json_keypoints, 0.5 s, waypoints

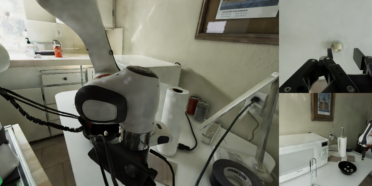R 270 -332 51, -1 1 -100, -16 99 1, 42. Camera 55 -513 453, 72 60 -36, 66 -75 8
{"arm": {"points": [271.3, -332.9, 170.7, 275.1, -362.6, 50.3, 265.3, -300.9, 51.0]}}

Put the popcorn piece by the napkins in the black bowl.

{"arm": {"points": [272.2, -335.1, 140.7, 276.4, -365.6, 20.6, 266.6, -303.6, 20.9]}}
